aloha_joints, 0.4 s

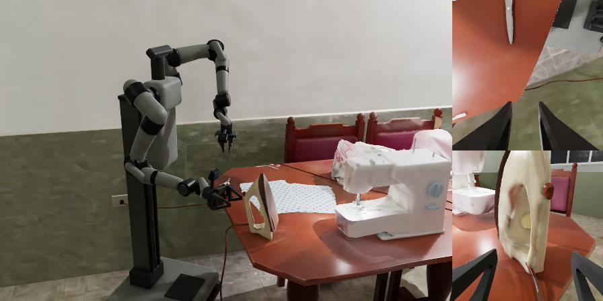R joints 35 9 10 -124 5 -4 7, 455 -317 98, 95 -32 5, -32 -95 -1, 69. L joints -103 39 -117 -118 64 42 -13, 266 126 126, 0 -1 -100, -99 -15 0, 25. Camera 905 -1661 818, -32 88 -34, 94 34 0
[-1.795, 0.689, -2.048, -2.062, 1.121, 0.733, -0.218, 0.28, 0.605, 0.158, 0.179, -2.167, 0.088, -0.070, 0.126, 0.76]

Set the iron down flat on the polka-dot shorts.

[-1.795, 0.689, -2.048, -2.062, 1.121, 0.733, -0.219, 0.29, 0.575, 0.150, 0.196, -2.132, 0.090, -0.068, 0.104, 0.63]
